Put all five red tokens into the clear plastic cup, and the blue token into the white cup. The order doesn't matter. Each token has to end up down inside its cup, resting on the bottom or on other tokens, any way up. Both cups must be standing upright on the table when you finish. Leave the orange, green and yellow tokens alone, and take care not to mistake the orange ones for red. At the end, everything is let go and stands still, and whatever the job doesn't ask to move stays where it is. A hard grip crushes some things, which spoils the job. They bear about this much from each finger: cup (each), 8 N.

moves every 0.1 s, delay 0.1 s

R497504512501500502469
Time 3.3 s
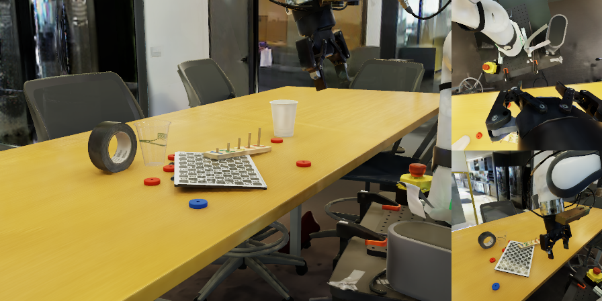C513 R554527513529595485436507423088e647432492

R494508525502500504469
R492512537503500506471
R492515544503500507481
R493517547503500507491
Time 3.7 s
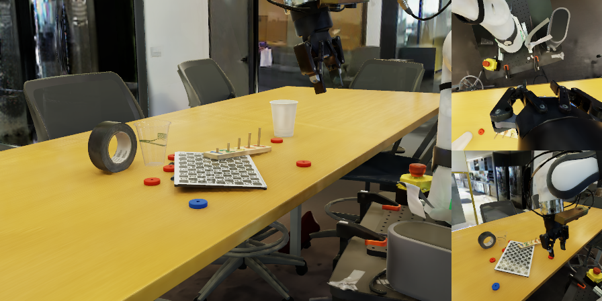C513 R552529518525596487435507424062e646432493

R493517547504500507500
R492516546504499507500
R492516545504499508500
R492516545504499508500
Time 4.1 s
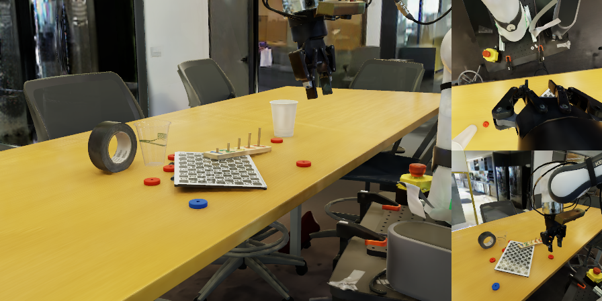C513 R549533531518598490434505425057e644431493

R493516545504499508500
R493516546504499507500
R493516546504499507500
R493516546504499507500
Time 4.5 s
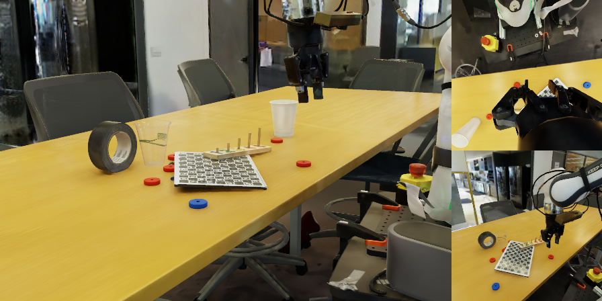C513 R547537543510599494434502425057e640429495

R493516546504499507500
R494515543504499506500
R495514539504498506500
R495512533503498505500
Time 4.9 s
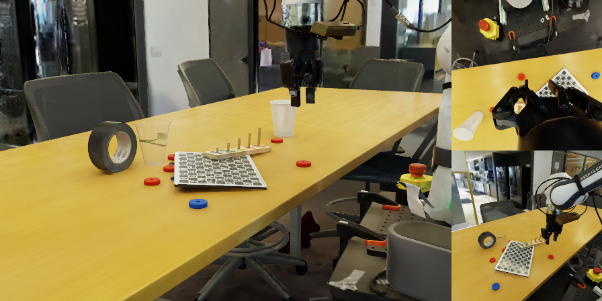C513 R544541556503600497433500426057e636428498

R497508523502498503500
R498506520
R498504519
R498503519
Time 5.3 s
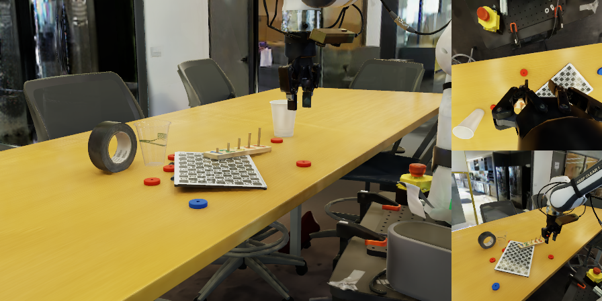C513 R543544561500600498433499426057e632427500

R497502519
R497502519
R497502519
R497502519
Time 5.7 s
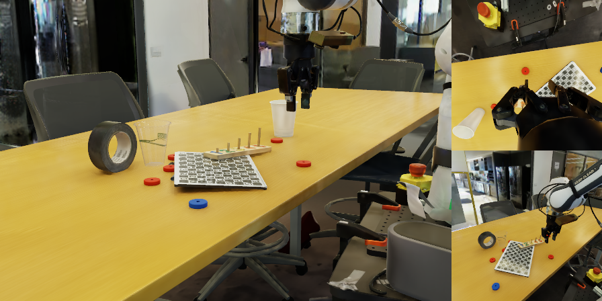C513 R543545564500600498433499425057e630426502

R497502518
R498501515
R499500512
R499499510
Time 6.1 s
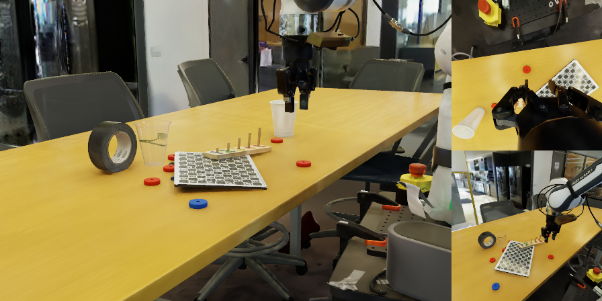C513 R542546566500600498433499425057e628426503

R499498509
R499498509
R500498509
R500499508
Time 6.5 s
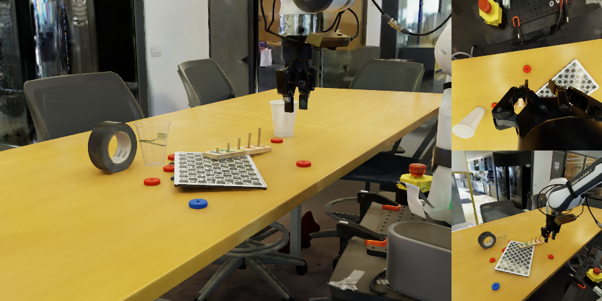C513 R542546567500600499434499425057e628426504

R500499506
R500500503
hold
hold
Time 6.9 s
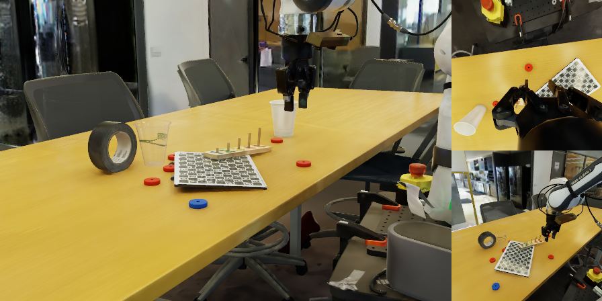C513 R542545569500600499434500425057e627426504

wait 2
R507511502
R515522505
R517536506
R518546504
R514551501
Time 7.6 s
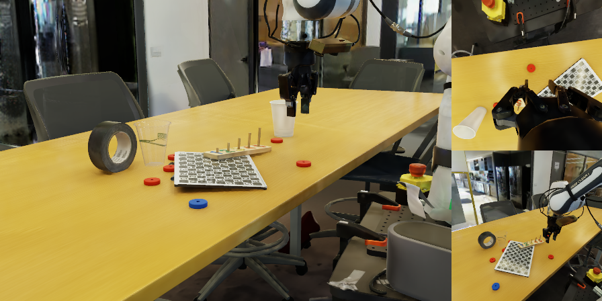C513 R544551571500600500434500425057e625426506

R510552498
R507549497
R505544497
R504537498
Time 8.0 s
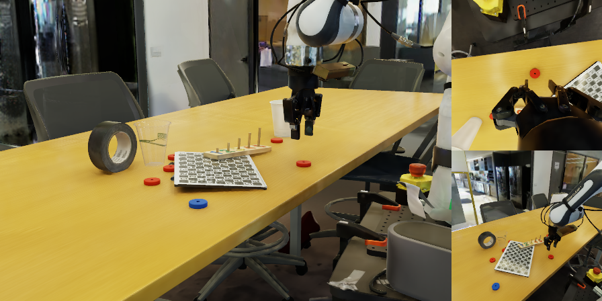C513 R547565572500600500434500424057e617425512

R504525498
R503520498
R503516497
R503514497
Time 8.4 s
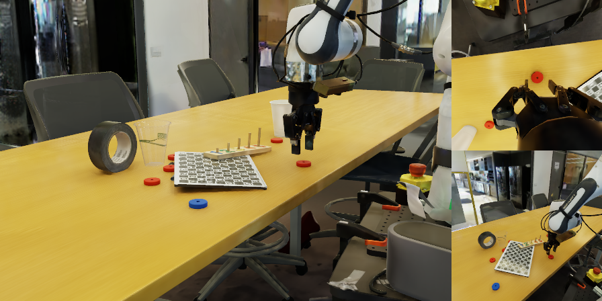C513 R547573572501600500435500424057e610426518

R503513496
R503512496
R503512496
R503512496
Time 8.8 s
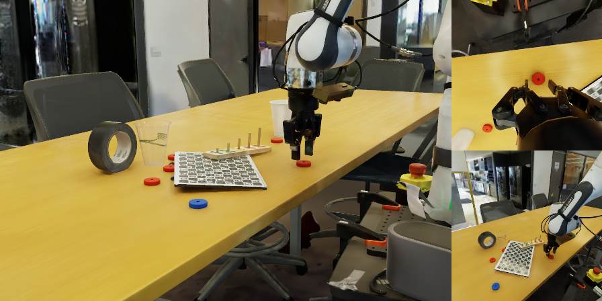C513 R547576572501600500435501424057e607427520

R503512495
R503508495
R502505495
R502502495
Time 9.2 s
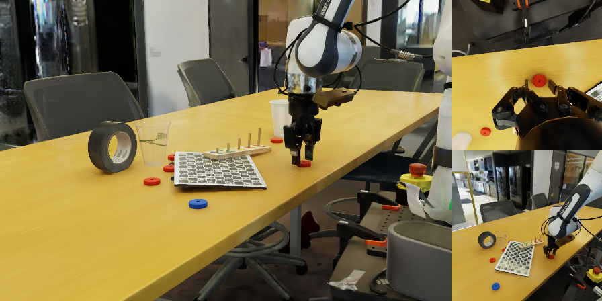C513 R547579572501600500435501424057e605428522

R502501495
R502500495
R502500495
R502500495
R502500496
